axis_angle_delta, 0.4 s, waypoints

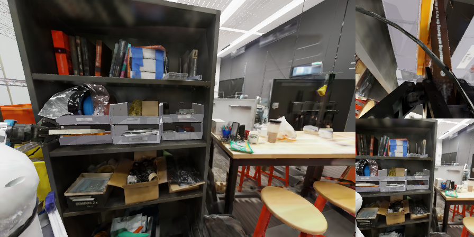R 402 -204 112, 1 -97 -23, 18 -23 96, 22. Camera -356 -54 291, 53 -82 -20, -84 -54 0

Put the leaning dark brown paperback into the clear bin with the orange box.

position: 2.0 -2.7 -1.2; rotation: -0.63 -0.58 -0.52 2.2; gripper: 0.0
